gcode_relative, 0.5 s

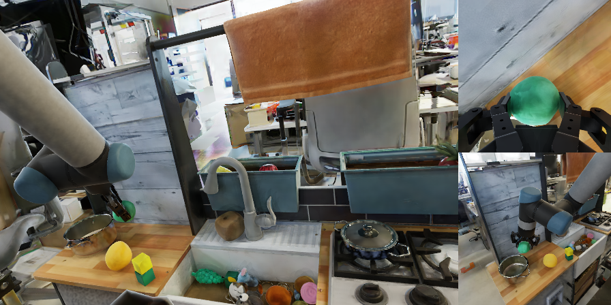R 702 322 89, 36 4 -93, -57 -78 -25, 55. Camera 179 -294 428, 86 41 -30, 37 -91 -19

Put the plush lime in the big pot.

G91 G1 X-0.6 Y-0.2 Z17.6 A0.0 B0.0 C0.0 S15.0
